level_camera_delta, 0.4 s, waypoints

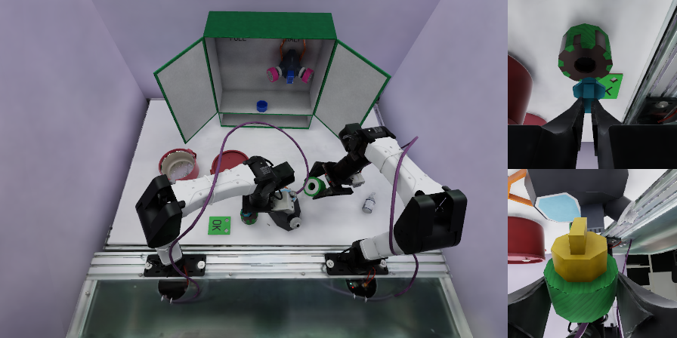R 189 687 318, -48 86 -18, 27 -5 -96, 62. L -26 746 265, -3 100 -1, 1 -1 -100, 9. Camera 850, 0 87 49, 100 0 0

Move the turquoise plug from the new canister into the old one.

R500500500500500500459 L506512505500500497491
